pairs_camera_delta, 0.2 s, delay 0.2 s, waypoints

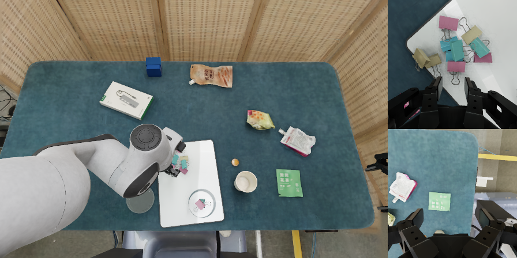R 449 146 563, -3 36 93, 5 93 -36, 85. L -104 140 817, 1 37 93, 83 51 -22, 35. Camera 869, 2 -36 -93

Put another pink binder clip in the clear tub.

R: position x=+1 y=+0 z=+0 rotation rx=+0.0 ry=+0.2 rz=-0.1 | L: position x=+3 y=+6 z=+13 rotation rx=-0.6 ry=+0.2 rz=-0.6 grip=+1
